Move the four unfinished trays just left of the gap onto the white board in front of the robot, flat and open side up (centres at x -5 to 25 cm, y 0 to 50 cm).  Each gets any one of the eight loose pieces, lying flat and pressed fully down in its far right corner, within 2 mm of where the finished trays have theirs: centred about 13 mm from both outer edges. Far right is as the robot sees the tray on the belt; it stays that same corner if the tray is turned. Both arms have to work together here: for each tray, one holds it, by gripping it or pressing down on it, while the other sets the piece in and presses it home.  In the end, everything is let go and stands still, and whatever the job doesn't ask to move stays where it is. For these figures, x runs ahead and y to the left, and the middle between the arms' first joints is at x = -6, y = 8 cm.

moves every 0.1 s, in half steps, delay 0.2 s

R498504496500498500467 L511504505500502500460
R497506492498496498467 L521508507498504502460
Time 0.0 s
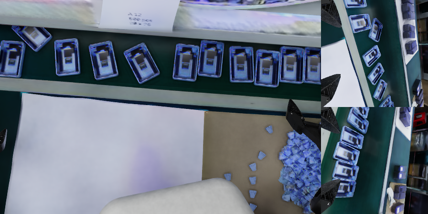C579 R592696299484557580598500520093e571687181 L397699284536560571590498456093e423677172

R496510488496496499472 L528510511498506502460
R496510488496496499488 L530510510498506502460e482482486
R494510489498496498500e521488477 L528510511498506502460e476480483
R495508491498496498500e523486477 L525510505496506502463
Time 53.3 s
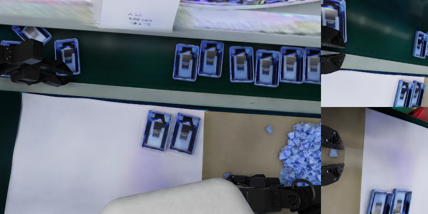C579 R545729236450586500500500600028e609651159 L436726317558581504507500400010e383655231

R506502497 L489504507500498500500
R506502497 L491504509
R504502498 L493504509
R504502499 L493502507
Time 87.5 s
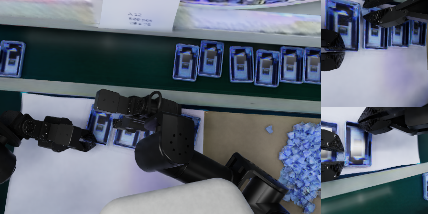C579 R468728288450586509518500598017e554686231 L454732269552585489479500402002e377649206

R493502505 L500506498
R493502505 L500506500
R493502505 L502504500
R493502505502502500500 L500504498
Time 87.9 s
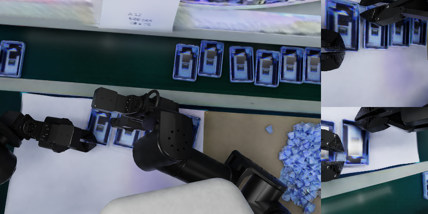C579 R467729289450586509519501598017e553685233 L454733269552585489479500402002e377649206

R491502505 L500506498
R490500503 L500506498
R491500505 L502506498
R493502505 L502504500
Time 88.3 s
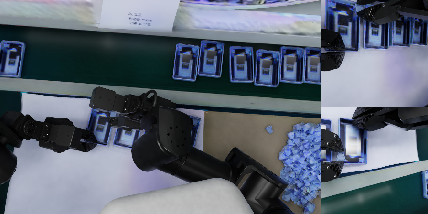C579 R465729290450586510520500598017e553684234 L454734269552585489479500402002e377649206

R493502507 L502504498
R495500505 L500504500
hold
hold
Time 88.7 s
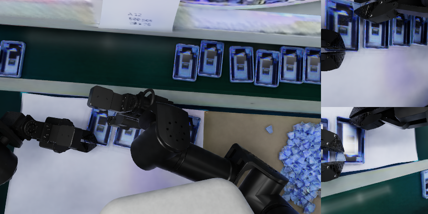C579 R464729290450586510520500598017e553684236 L454734269552585489479500402002e377650206

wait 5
R500504502
R498508502
R499510504
R498506502
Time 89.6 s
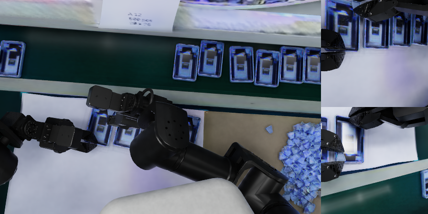C579 R464730291451586511520500598017e553683237 L454734269552585489479500402002e378650206

R500506502
R500506500
R500506500
hold
